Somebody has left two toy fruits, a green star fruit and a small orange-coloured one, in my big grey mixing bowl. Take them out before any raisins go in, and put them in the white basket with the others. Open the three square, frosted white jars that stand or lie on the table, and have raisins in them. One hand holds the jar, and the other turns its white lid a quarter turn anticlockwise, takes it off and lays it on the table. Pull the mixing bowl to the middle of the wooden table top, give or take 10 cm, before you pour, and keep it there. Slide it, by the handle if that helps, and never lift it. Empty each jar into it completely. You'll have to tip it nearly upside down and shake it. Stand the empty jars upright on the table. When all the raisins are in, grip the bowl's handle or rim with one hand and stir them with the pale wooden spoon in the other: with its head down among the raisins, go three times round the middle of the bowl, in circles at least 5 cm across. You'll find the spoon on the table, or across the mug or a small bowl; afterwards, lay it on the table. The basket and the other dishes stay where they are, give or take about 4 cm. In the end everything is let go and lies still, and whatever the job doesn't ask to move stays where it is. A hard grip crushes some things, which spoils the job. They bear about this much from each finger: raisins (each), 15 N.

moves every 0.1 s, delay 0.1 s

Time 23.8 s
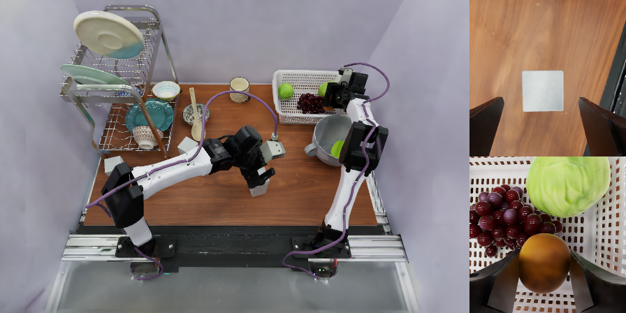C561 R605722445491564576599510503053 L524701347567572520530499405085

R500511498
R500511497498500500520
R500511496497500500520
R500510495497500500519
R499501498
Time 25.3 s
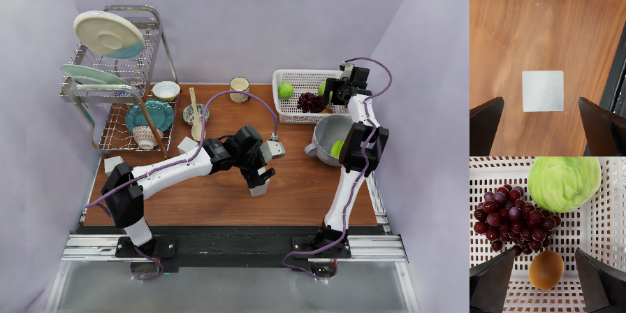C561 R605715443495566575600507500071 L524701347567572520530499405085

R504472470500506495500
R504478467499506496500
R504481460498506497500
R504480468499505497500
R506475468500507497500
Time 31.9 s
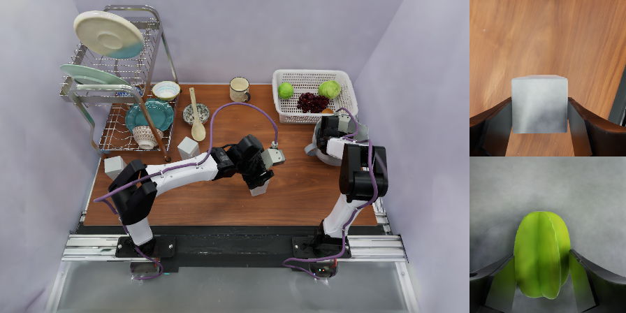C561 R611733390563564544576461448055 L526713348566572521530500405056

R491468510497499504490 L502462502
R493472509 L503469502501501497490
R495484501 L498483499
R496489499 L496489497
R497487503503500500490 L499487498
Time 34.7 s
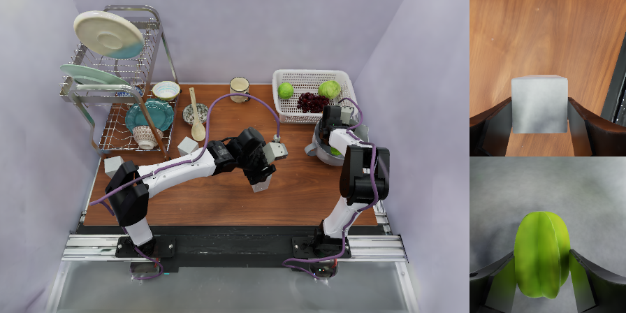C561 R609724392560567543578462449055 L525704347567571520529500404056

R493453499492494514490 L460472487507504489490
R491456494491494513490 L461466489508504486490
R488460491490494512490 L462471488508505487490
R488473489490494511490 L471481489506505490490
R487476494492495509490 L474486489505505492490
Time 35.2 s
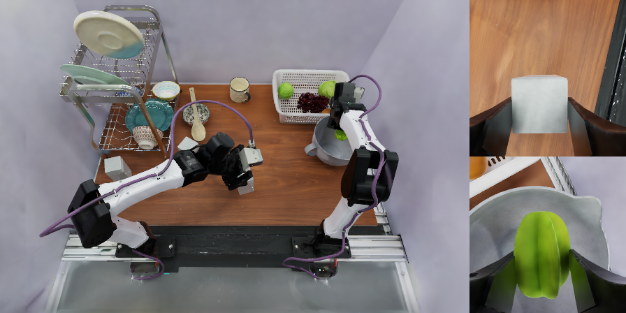C561 R608704398551573544583470453055 L509698342574563522526504403056

R486479500493496508490 L476487490505505492490
R485475507495496508490 L472487489504504493490
R486483508495497507490 L477487490504504493490
R483490511496497507490 L481487490504504494490
R479494516496497506490 L481493489502504495490
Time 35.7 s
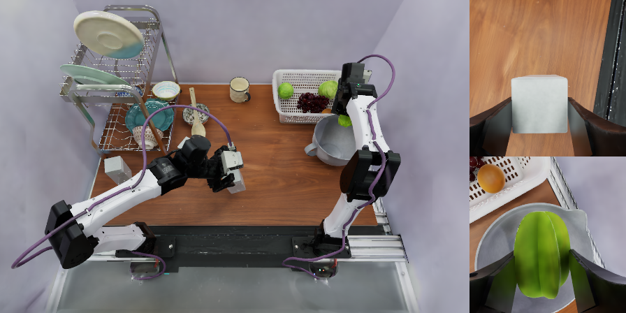C561 R607689402548574547585475454055 L500692339580555524523508403056

R475492525498496505490 L479497488501504496490
R478495521499497505490 L482498490500503497490
R478499522500497504490 L488499491500503498490
R479503524501498503490 L494503492499503500490
R477503533503498502490 L495507493498502501490
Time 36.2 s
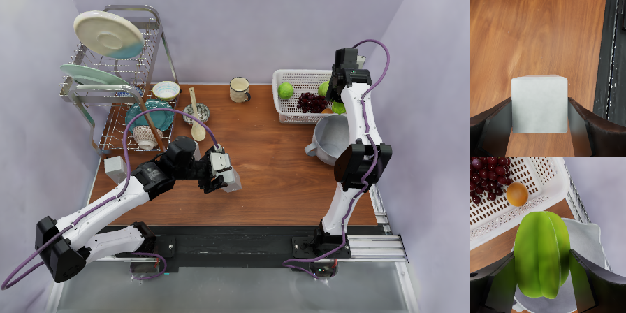C561 R600683413545573552587479455055 L495688337584549524521511403056

R480506527 L495507494497501501490
R480510527502498500490 L495507495497501501490
R482513527502498499490 L495506495
R480514533504497499490 L496505496
R483511531505497499490 L498503497
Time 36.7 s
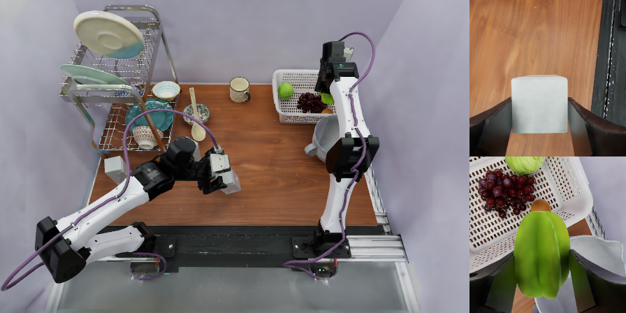C561 R592684424543570557588481457055 L494690336584550522520510402056

R480514532506496500490 L499500498
R479516532506496500490
R477518538508494500490
R480517533506495500490
R479523529505493502490
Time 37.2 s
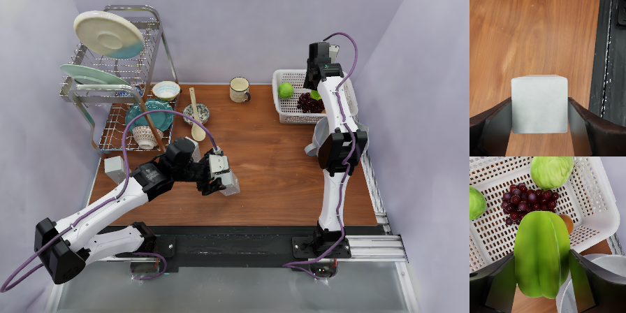C561 R583690435540566563590483460055 L494690336584550521519509402056

R478526527505491503490
R475530528505488504490
R476531523503488503490
R473536519501485505490
R472543517499483507490
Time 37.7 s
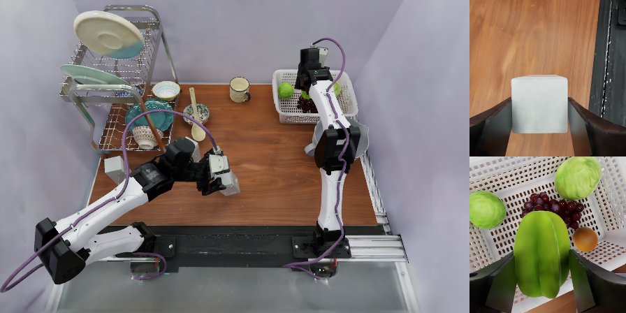C561 R577697443535563570593487465055 L494690336584550521519509402056

R471550515498480509490
R472553511496478511490
R474556508495476513490
R478548506496478512490
R485545505496480511490
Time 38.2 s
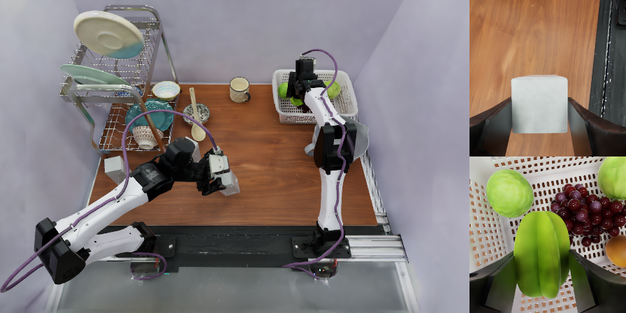C561 R568712445515568572599495484055 L494690336584550521519509402056

R491543504496482511490
R493538504497486508490
R493536502497489506490
R493533500498492504490
R493530500499493503490
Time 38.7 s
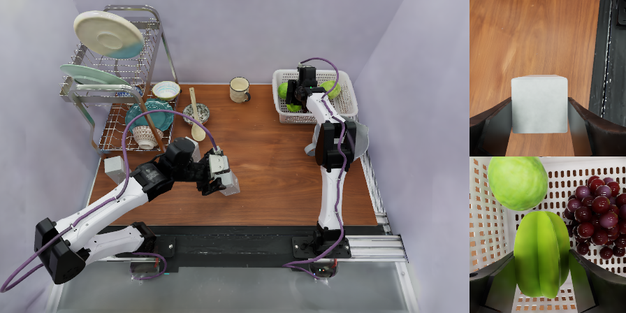C561 R567723446501571571600503496055 L494690336584550521519509402056

R495523500499494503490
R496518500499495502490
R496515500499495502490
R497514499499495502490
R497515499498495502490
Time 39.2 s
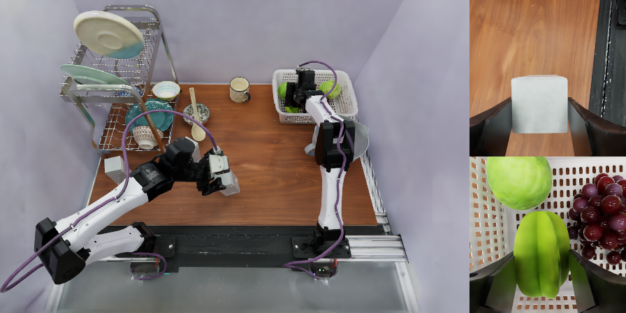C561 R566726447499570571600504497055 L494690336584550521519509402056

R497515498498495502490
R497513498498496502490
R499510498498497501490
R500505499
hold
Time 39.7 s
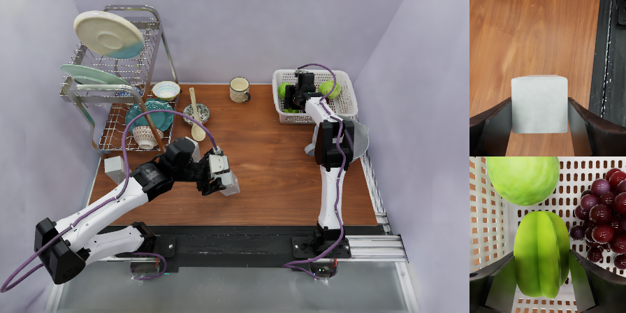C561 R565730446495572570600505501055 L494690336584550521519509402056

R501498501500500500520
R500497501501501500520
R501497501501501500519
R501497501
R501498500
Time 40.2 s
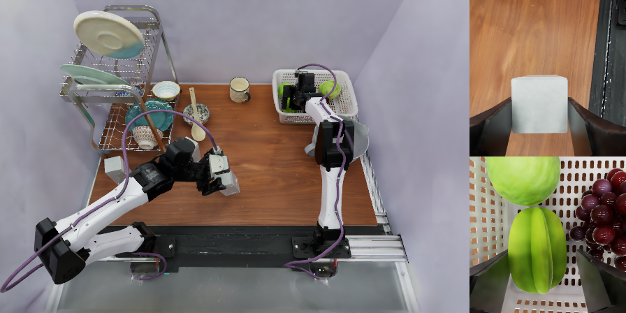C561 R565731446495571570600506502073 L494690336584550521519509402056

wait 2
R500484500
R500469501499500500500
R500454502
R500455503
R502459490497498500500
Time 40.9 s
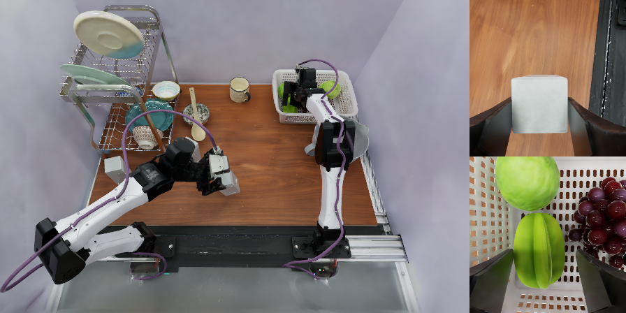C561 R565723448494570571600506502073 L494690336584550521519509402056

R505470474492496499500
R508465464490495498500
R506458473495495498500
R505447471498494498500
R504445467499493498500
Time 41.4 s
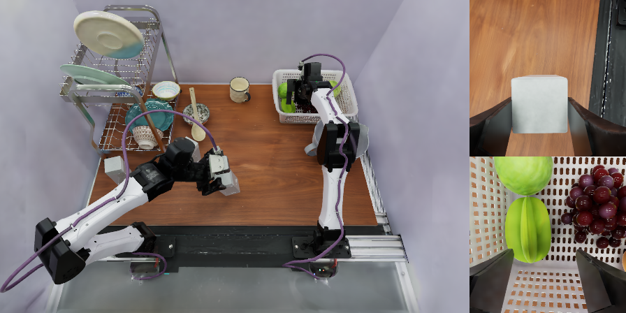C561 R568718442494577564600504504073 L494690336584550521519509402056

R506448459498492498500
R505459462497493498500
R507469458495492497500
R506477455493491497500
R506482446490489496500
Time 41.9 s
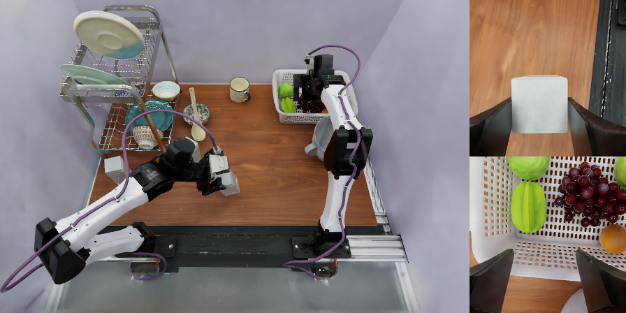C561 R571704432492577564599502510073 L494690336584550521519509402056

R505482454492491497500
R505479454493489496500
R505482451492488495500
R506486444490486494500
R505488452491488495500
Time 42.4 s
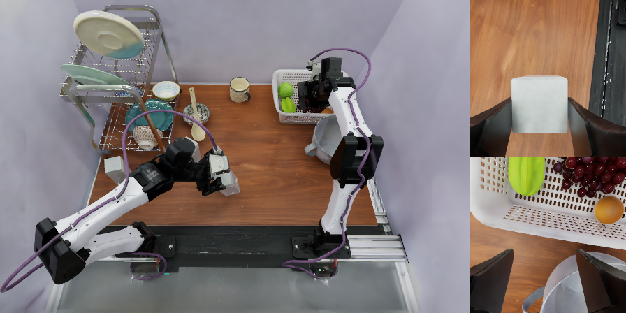C561 R574700418490582556598498520073 L494690336584550521519509402056

R506489451490486494481
R506492449489484492481
R505496448488484493486
R506498444487482491500
R507499443487480490500
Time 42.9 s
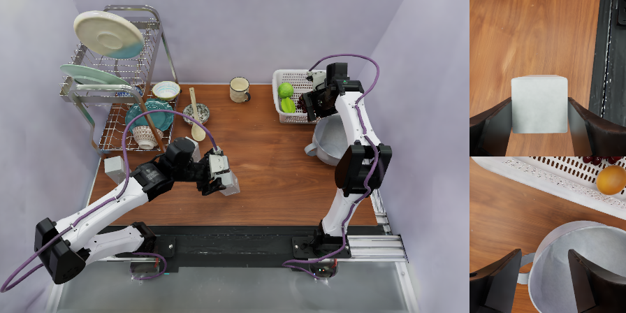C561 R578698404490588546593492535055 L494690336584550521519509402056

R505499453489483492500
R507500452488482491500
R509501453488481490500
R509502457489484491500
R510501458489485491500
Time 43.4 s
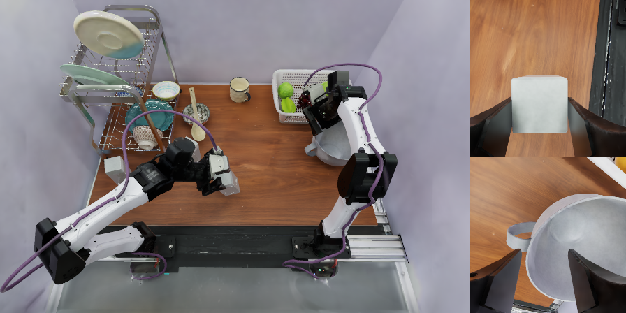C561 R580700391491593534583488554055 L494690336584550521519509402056

R510499463491487492500
R510500463491487492500
R509499465491489493500
R508498470492491494500
R507498473493492495500
